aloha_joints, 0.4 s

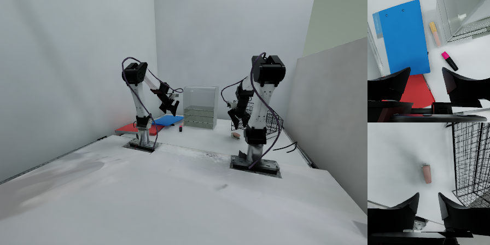R joints 13 79 49 -35 -2 -23, 274 -233 98, 37 14 -92, 61 -78 13, 53. L joints 5 75 44 -13 8 15, 342 293 126, 70 -13 -71, -27 -96 -8, 90. Camera -700 -224 399, 89 34 -29, 36 -93 0
[0.088, 1.313, 0.760, -0.229, 0.136, 0.264, 1.00, 0.219, 1.386, 0.850, -0.613, -0.037, -0.403, 0.59]

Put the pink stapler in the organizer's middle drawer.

[0.088, 1.313, 0.760, -0.229, 0.136, 0.264, 1.00, 0.245, 1.440, 0.918, -0.677, -0.027, -0.445, 0.57]
